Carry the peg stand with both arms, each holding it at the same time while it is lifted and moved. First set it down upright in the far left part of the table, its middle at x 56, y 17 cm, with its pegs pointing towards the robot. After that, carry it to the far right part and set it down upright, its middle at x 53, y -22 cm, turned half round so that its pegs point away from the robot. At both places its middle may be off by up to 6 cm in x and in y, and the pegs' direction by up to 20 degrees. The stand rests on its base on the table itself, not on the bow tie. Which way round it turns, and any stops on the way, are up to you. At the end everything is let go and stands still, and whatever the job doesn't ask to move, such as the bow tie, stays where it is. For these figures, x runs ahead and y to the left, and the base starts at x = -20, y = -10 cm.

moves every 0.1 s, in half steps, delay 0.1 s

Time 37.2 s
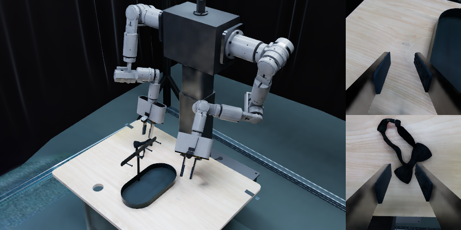C535 R471809642484596480423500564036e453760711 L519807564476574437406500535036e602767626 E500560

B498487500
B499491500
hold
hold
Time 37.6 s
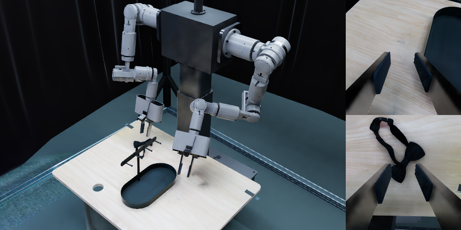C535 R468809644484596480423500564036e451760713 L517807566476574437406500535036e599767629 E500560

hold
hold
hold
R499498493499494498520 L498502501
R498494483496490498520
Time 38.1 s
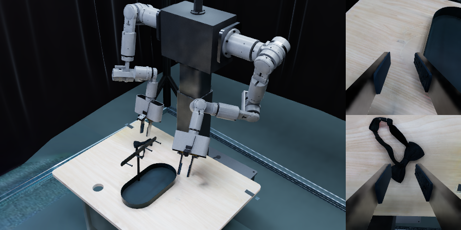C535 R468809644484596480423500564036e451760713 L516807566476574437406500535036e599767629 E500560

R494488463489478499510 L497500503
R492482446483466502500 L497502505e499504477
R486476430479456500500e419482496 L494502508e497506473
R484474421475448498500e404474499 L492502507
